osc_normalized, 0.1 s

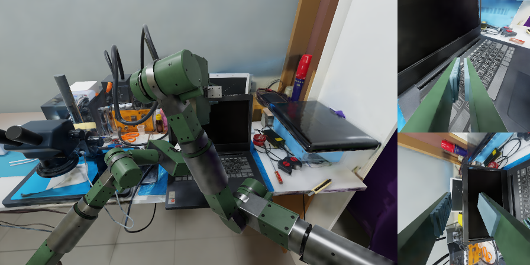R 638 -157 306, 72 -59 -37, -42 5 -91, 40. L 654 -100 75, 45 -76 -46, -86 -51 0, 6. Base. Head -12 33. Camera 133 -12 508, 83 -17 -54, -20 -98 -1

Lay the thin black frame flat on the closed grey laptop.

[0.000, 0.000, 0.000, 0.000, 0.000, 0.000, 0.12, 0.000, 0.000, 0.000, 0.000, 0.000, 0.000, 0.88, 0.012, 0.009, 0.001, 0.000, 0.000]
